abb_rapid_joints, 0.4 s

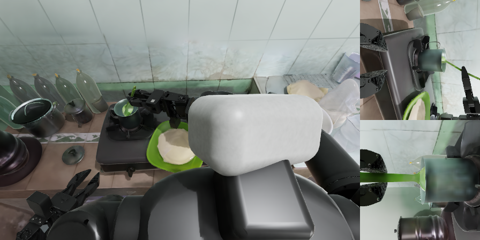R joints 108 -169 -94 -87 110 -10 11, 500 298 359, 40 89 -21, -91 41 0, 16. L joints 63 7 46 -123 32 -4 -48, 217 424 227, 90 -29 -33, -31 -95 0, 34. Camera -25 88 908, 59 0 -81, -1 -100 0
T_ROB_R: MoveAbsJ [108.1,-169.0,-94.0,-87.2,110.4,-10.0,11.1], vmax, fine, tool0;
T_ROB_R: g_MoveTo 15.5;
T_ROB_L: MoveAbsJ [62.9,7.2,46.3,-123.2,32.3,-4.1,-48.1], vmax, fine, tool0;
T_ROB_L: g_MoveTo 34.2;

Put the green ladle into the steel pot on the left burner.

T_ROB_R: MoveAbsJ [109.8,-169.5,-92.8,-85.4,112.1,-8.1,10.2], vmax, fine, tool0;
T_ROB_R: g_MoveTo 0.0;
T_ROB_L: g_MoveTo 35.4;
